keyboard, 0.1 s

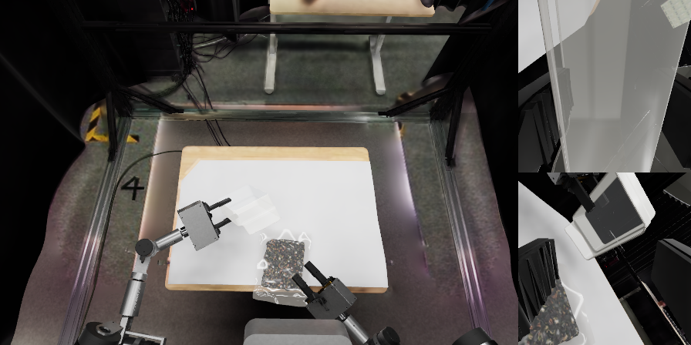R 120 1155 236, -66 -7 75, 49 -80 36, 63. L -118 1132 445, 87 6 50, -36 -62 70, 53. Camera 1292, -2 89 46, 100 2 0

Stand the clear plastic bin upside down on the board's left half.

R> a2 f9 s18 i3 q1 l7 z6 L> a12 f5 w1 i6 j4 x41
